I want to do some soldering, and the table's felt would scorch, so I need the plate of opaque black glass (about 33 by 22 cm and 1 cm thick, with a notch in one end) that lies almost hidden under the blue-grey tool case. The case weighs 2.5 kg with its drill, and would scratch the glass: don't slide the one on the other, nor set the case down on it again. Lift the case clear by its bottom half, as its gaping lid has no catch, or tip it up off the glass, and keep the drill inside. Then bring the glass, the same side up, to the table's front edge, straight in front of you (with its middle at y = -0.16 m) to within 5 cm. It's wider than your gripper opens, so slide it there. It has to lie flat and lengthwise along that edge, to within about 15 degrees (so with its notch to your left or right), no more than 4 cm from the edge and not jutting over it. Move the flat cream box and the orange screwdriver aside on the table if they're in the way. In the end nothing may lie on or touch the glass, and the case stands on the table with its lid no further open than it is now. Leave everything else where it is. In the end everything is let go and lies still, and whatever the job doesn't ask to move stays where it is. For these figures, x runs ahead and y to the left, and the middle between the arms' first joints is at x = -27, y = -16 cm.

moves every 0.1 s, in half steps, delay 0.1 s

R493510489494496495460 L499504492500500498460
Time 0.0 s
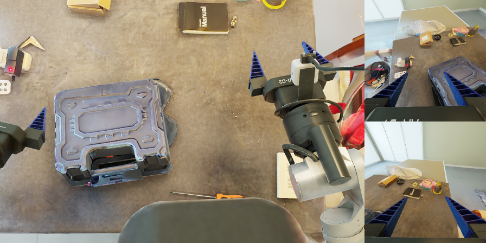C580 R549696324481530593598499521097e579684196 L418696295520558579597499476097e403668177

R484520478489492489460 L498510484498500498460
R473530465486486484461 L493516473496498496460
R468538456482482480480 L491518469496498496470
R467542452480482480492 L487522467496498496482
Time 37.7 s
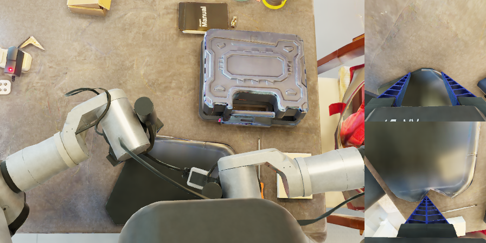C580 R530750251500600500530500596000e588664257 L472751278499600500576500565086e416672247

R502496502 L500494502
R504490502 L498488504
R508484503 L493476509
R512478505 L489470511
R521460510 L478448516502500500518
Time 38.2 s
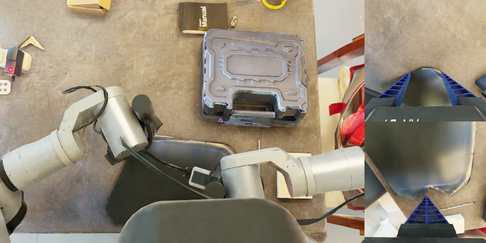C580 R531748251500600500530500595000e590661257 L471747279500600500576500565086e414670249

R531444515 L468430517500500500518e462454520
R532436517500500500540 L464420520502500498510e457444524
R532436517500500500540 L464420520
R525448515502500500540 L470436515
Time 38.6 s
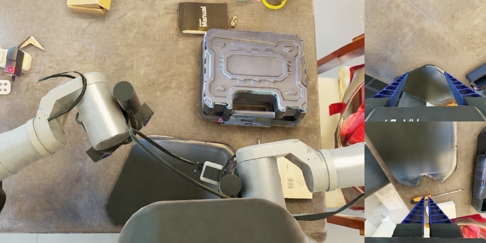C580 R539735254500600499530501595037e597653258 L464731282500600499576500565103e407661252

R521458512502500500540 L476448516
R510476505500500500540 L487472509e484466514
R501492506502500500540 L497488506e493474513
R500498502500500500528
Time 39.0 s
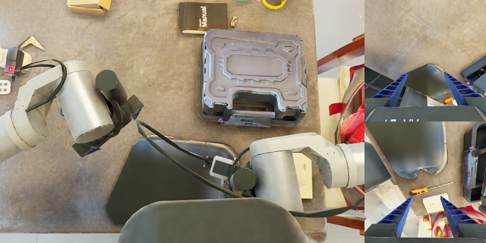C580 R541731255500600500531500595090e600649258 L461726283500600500576500565103e404657253

R500500500500500500514
hold
hold
hold
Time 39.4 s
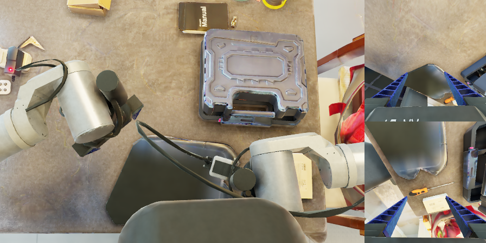C580 R541730255500600500531500595103e600649258 L461725283500600500576500565103e404656253

hold
hold
hold
hold
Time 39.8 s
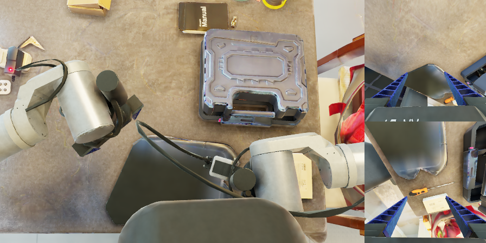C580 R541730255500600500531500595103e600649258 L461725283500600500576500565103e404656253

hold
hold
hold
hold
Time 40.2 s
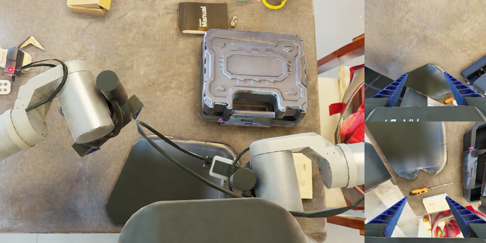C580 R541730255500600500531500595103e600649258 L461725283500600500576500565103e404656253

hold
hold
hold
hold
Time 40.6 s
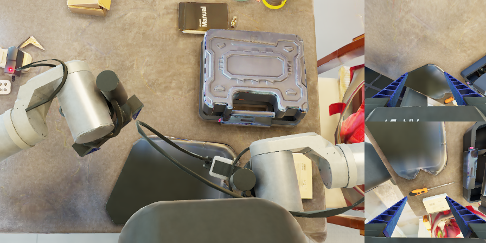C580 R541730255500600500531500595103e600649258 L461725283500600500576500565103e404656253

done
